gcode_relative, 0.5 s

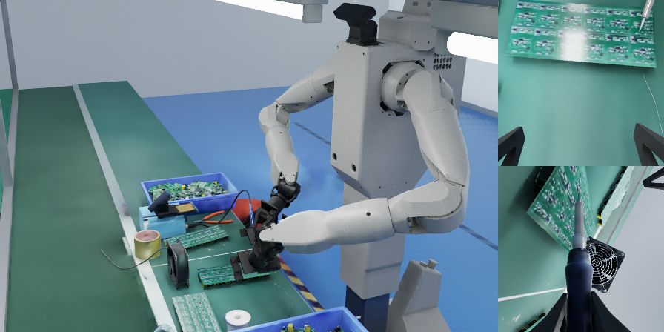R 438 -44 100, 79 43 -43, 22 46 86, 19. L 552 191 96, 1 -62 -79, -100 -1 0, 90. Base. Camera 1114 1550 961, -36 -87 -34, -93 38 0

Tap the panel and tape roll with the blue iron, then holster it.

T1 G91 G1 X0.3 Y-4.3 Z-6.1 A-0.1 B-0.8 C-0.3 S0.0
T2 G91 G1 X0.0 Y0.0 Z0.0 A0.0 B0.0 C0.0 S90.0
